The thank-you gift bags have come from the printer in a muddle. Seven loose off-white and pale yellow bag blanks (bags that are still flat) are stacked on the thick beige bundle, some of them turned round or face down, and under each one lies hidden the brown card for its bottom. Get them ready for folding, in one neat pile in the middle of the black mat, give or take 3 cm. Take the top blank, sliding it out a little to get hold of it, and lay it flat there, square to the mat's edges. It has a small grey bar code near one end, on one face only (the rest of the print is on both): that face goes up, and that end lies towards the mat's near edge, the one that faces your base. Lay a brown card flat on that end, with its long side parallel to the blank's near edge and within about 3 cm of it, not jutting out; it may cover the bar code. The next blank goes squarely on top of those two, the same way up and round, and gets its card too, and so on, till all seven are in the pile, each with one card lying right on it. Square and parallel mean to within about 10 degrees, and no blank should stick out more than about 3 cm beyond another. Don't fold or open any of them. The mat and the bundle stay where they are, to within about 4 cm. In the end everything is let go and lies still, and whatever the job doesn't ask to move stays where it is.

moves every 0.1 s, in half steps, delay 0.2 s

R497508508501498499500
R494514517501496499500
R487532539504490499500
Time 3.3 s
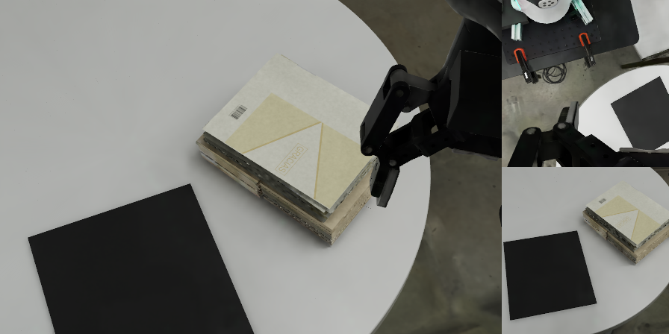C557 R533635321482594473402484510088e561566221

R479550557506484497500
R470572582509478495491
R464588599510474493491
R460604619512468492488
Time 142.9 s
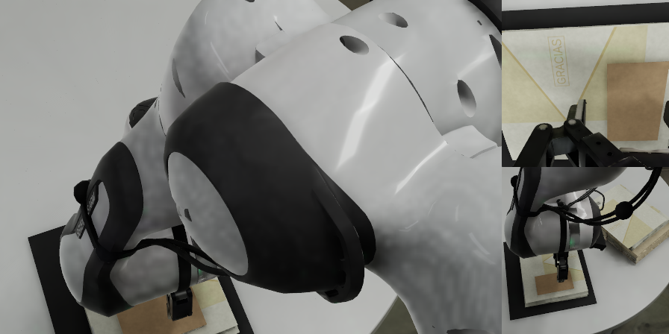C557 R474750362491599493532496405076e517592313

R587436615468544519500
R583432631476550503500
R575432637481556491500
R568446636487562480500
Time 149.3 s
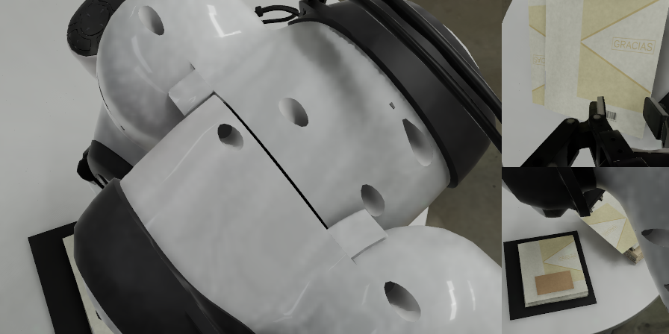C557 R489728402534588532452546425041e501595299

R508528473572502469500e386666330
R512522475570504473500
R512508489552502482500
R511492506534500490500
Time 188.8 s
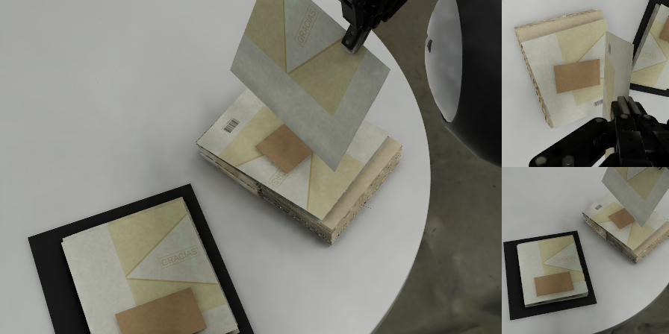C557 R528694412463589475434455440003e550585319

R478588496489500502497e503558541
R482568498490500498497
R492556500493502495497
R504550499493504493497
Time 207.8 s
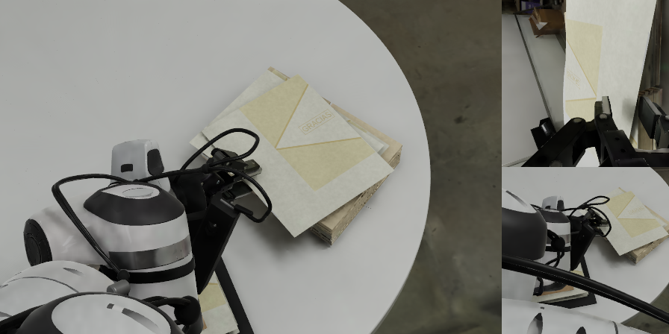C557 R498744401565549558465587467033e475634277

R524486423495504507500e496448455
R555486406494506508500
R562490408494504508500
R559490413494502508500
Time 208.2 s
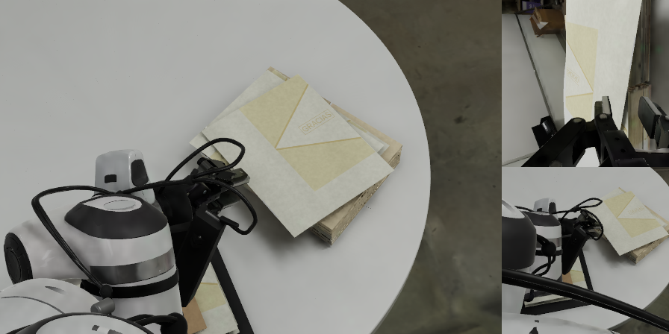C557 R496742395565549558464587467033e474631272

R541492438495500507500
R524492461495500507500
R512492478498500507500
R506494489500500506500
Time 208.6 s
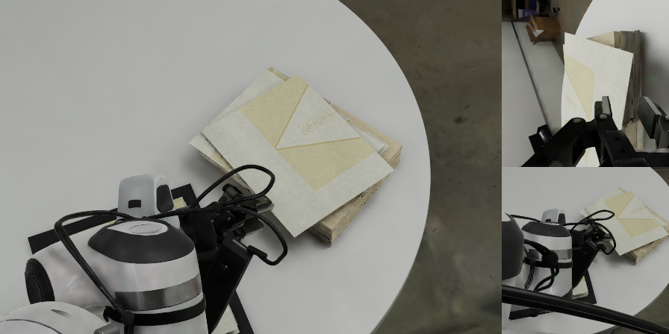C557 R503741385565551556463586465033e474626266

R503496492
R503496492
R503498492
R502496493
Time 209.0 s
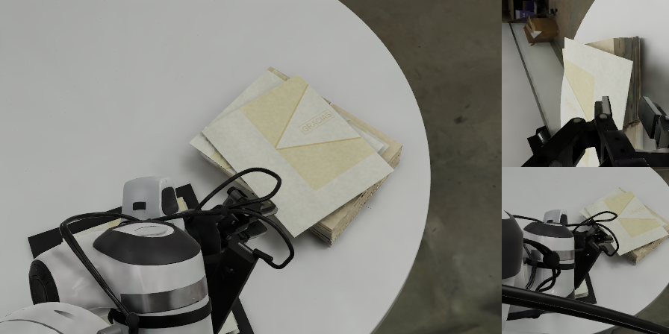C557 R504741384565552556462585465033e474624266

R499498496
hold
hold
hold
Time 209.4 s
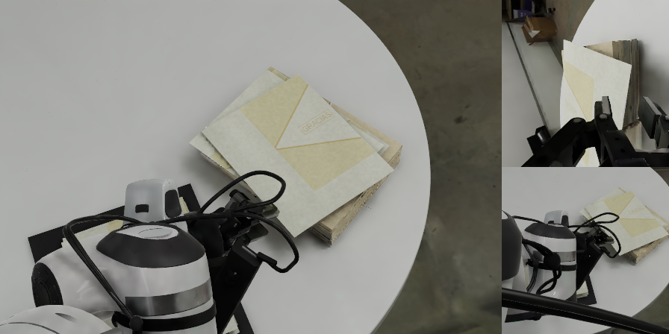C557 R504740382564553556461585465033e474624265

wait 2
R511512506500508500500
R519522509500516500500
R529530517500516500500
R530538524497514500500
R526540525497510500500
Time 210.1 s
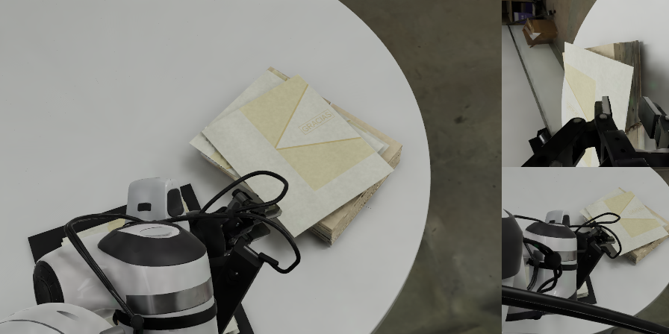C557 R506740383565553555460585466033e474624266

R523540525499506499500
R516538520
R509536516
R502532511
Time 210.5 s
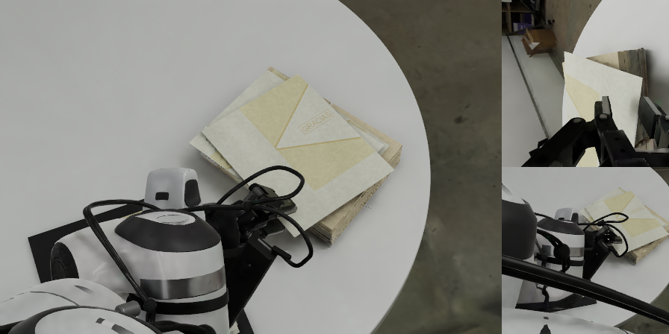C557 R510742385567553552458585468033e475625271

R498528510
R495526510
R495524510
R495522507500502500467
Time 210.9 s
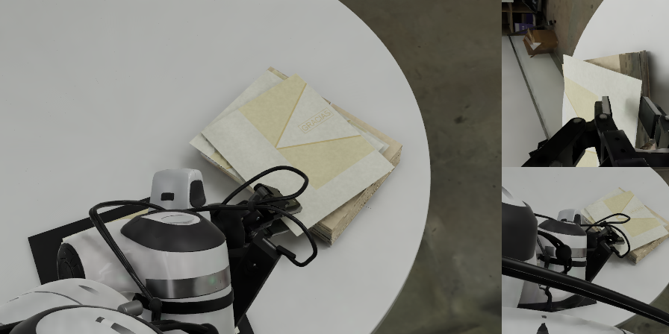C557 R512744386567553552459585468033e475626272

R497516506501502499467
R498500504503502494471
R499482501507502490481
R503458500511502485490
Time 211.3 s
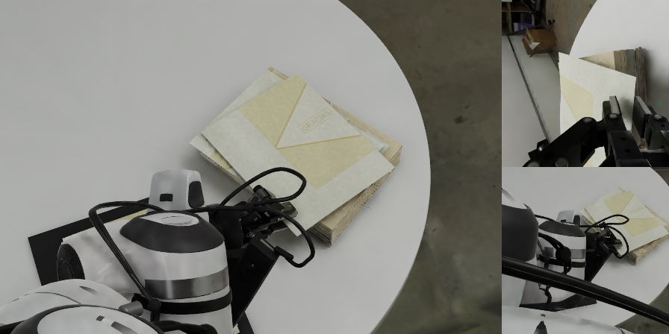C557 R511746387567553552458585468014e474628272

R503440500515502481491
R508420506516500479491
R514406509516500479492
R510416502513494485493
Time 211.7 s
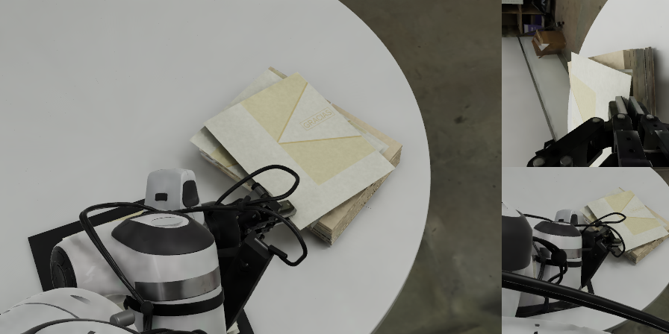C557 R511742388570547553463588471007e474629270

R507428490510490488495
R500446476505480490500
R491460464505474493500
R494470467503480494500
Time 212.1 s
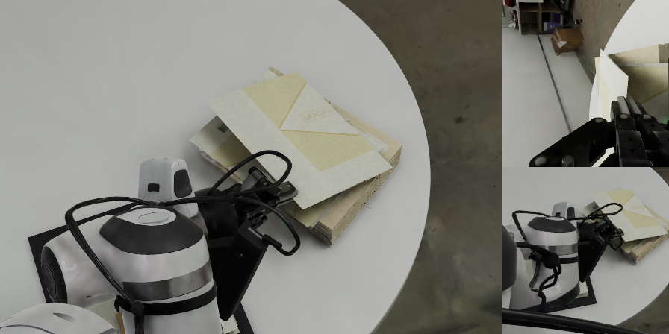C557 R512733389572540557468592475003e473629264

R502472476504486496497
R506476489503492497497
R507476499503496497497
R508478503
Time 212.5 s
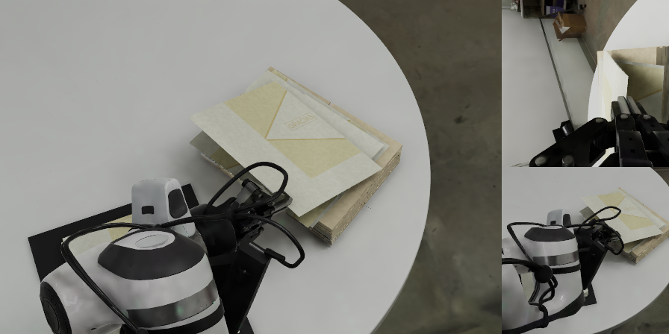C557 R510731385568539563472592473003e473629257

R507478502
R506484497
R503490494
R499494493
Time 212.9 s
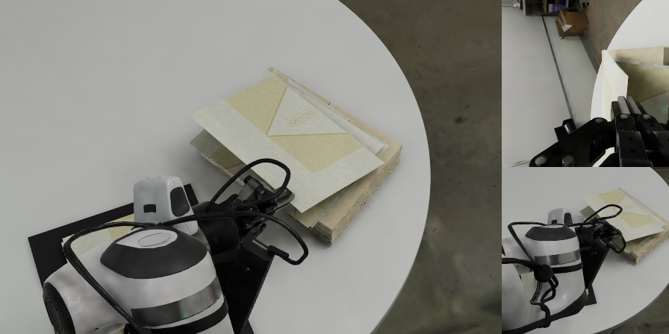C557 R510729386567538564473593474003e473628256

R497496494
R497498497
hold
hold
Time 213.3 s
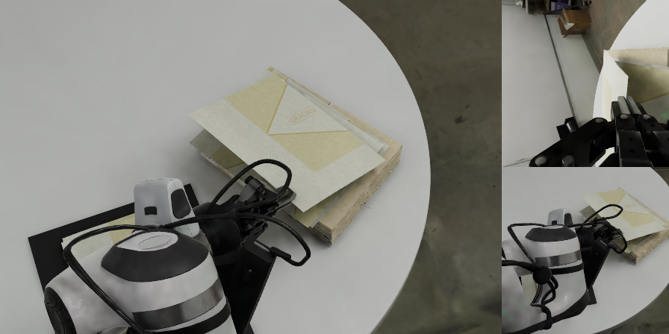C557 R511728385567537565474593474003e473628255

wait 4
R499506499
R497510497
R495520494497504500497
R492528494
R489538491
R486544491496504501497
R488550492497504503497
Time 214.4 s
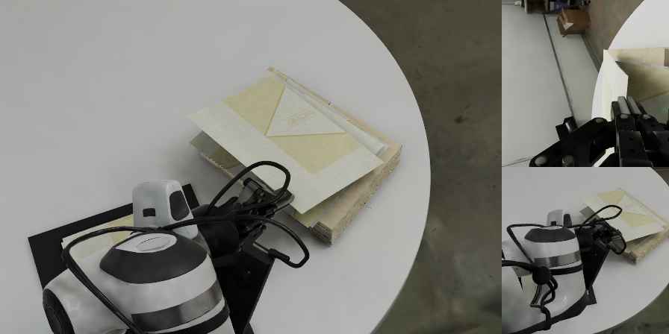C557 R510729384567538564474593473003e473628255

R489552494496504504497
R492554497493504507514
R494558497491504508505
R496560498490504510509
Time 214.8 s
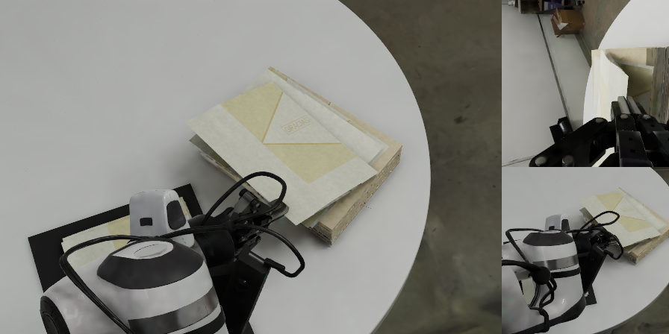C557 R508734383566540564472592472004e473629257

R496556501490504512500
R496550501491504511508
R496544501491504511500
R494538500491504508519
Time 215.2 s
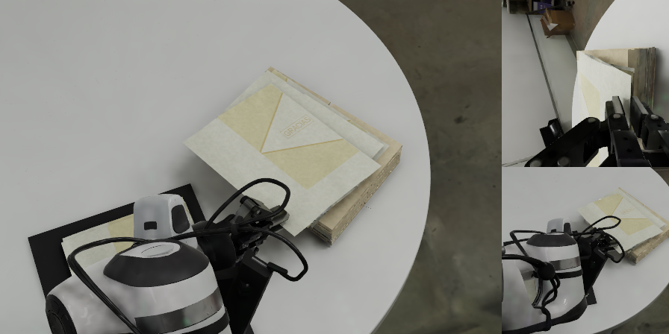C557 R508740383565545562469589468014e473629260

R493534501493504507515
R492528500494504505513
R492524500496502504500
R480522511
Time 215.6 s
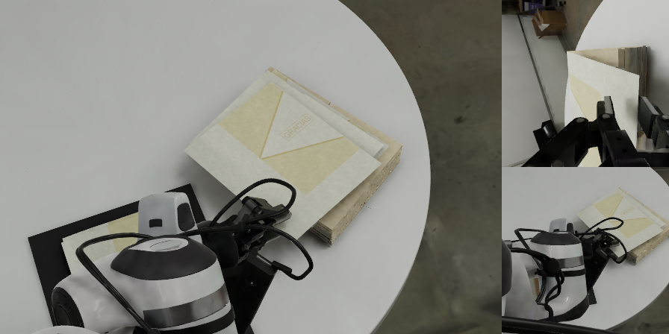C557 R508742383564548560466588466031e473629263

R468520524
R453518538
R447518549496500501500
R453518543
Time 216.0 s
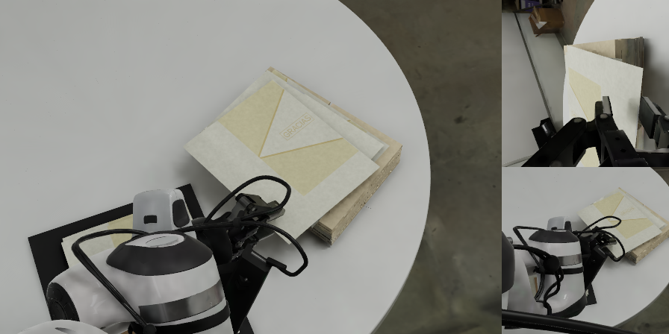C557 R505743385562549561464587466032e473629265

R462520535
R478522520496502496500
R488524508496502496500
R497524500496502496500
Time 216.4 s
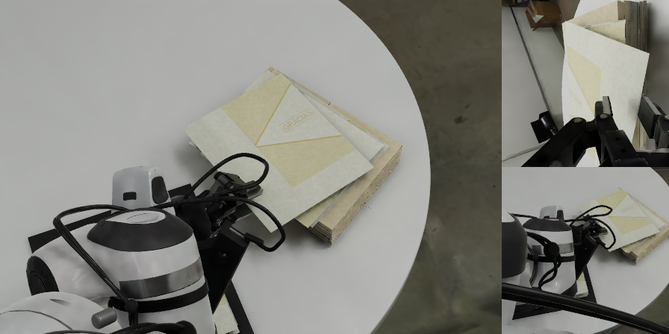C557 R498742392561550562463586466032e474629269

R500524497496502496500
R502524496496502496500
R502524496496502496500
R501522499497502494500
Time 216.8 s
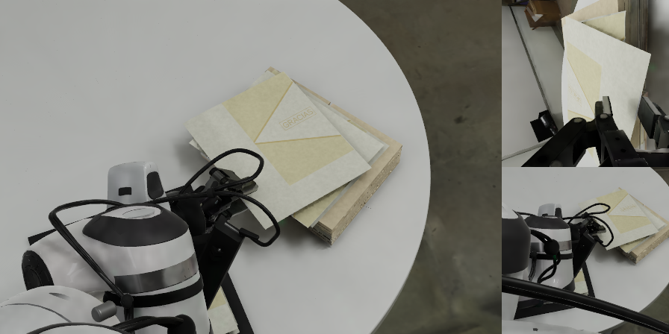C557 R497742393561550562463586466032e474629270

R500516503
R498510504
R498504504
hold
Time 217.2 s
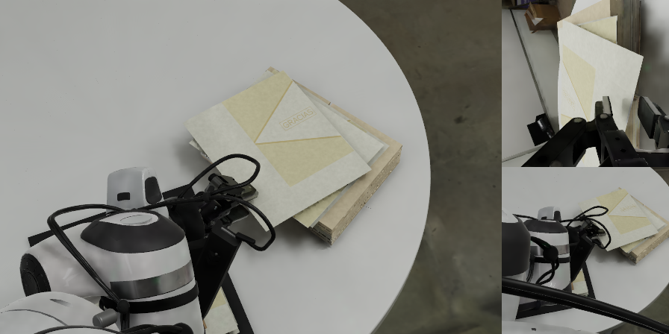C557 R497745392562550560464587465032e474631270

R500496500
R500494500
R501494499
R501494499
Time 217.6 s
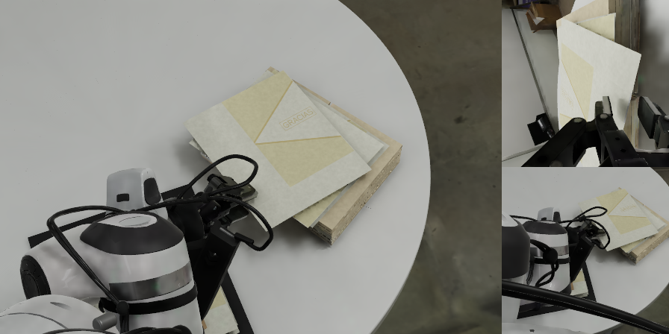C557 R497745393562550560465587465032e474633271

R501494499
R501494499
R501494499
R501496499
R500496497
R500498497
R500498497
R502498496
R502498496
R503498497
R503500497
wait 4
